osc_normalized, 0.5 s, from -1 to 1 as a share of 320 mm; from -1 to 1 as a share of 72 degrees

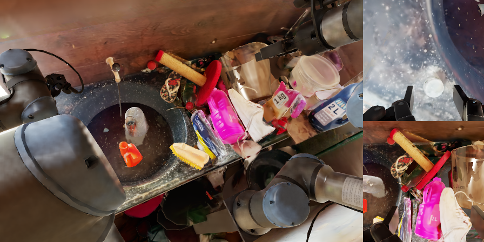R 368 -362 411, 48 1 -88, 1 -100 -1, 88. L 572 245 28, 0 0 -100, -82 -57 0, 50. Camera 101 120 794, 36 -36 -86, -42 -89 20

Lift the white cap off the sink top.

[0.000, 0.000, 0.000, 0.000, 0.000, 0.000, -1.00, 0.001, 0.000, -0.032, 0.000, 0.000, 0.000, -0.14]
